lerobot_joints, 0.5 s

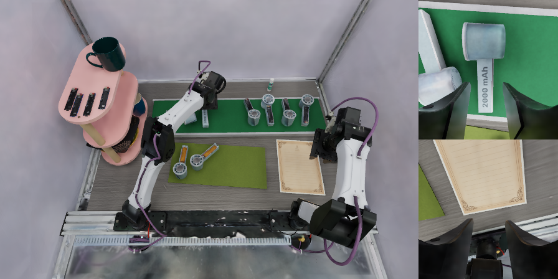R joints -22 67 66 -69 -2 -4, 197 -377 184, 32 -10 -94, -29 -96 0, 43. L joints -33 136 127 -50 -24 -30, 497 49 112, 61 8 -79, 8 -100 -4, 43. Camera -166 16 966, 49 2 -87, 0 -100 -2
{"right_j1.pos": -21.6, "right_j2.pos": 66.7, "right_j3.pos": 65.5, "right_j4.pos": -69.3, "right_j5.pos": -1.6, "right_j6.pos": -3.7, "right_grip.pos": 49, "left_j1.pos": -32.8, "left_j2.pos": 136.1, "left_j3.pos": 126.9, "left_j4.pos": -49.8, "left_j5.pos": -23.9, "left_j6.pos": -29.9, "left_grip.pos": 49}

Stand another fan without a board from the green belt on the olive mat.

{"right_j1.pos": -21.6, "right_j2.pos": 66.7, "right_j3.pos": 65.5, "right_j4.pos": -69.3, "right_j5.pos": -1.6, "right_j6.pos": -3.7, "right_grip.pos": 50, "left_j1.pos": -32.2, "left_j2.pos": 139.0, "left_j3.pos": 122.9, "left_j4.pos": -44.6, "left_j5.pos": -23.1, "left_j6.pos": -29.0, "left_grip.pos": 50}
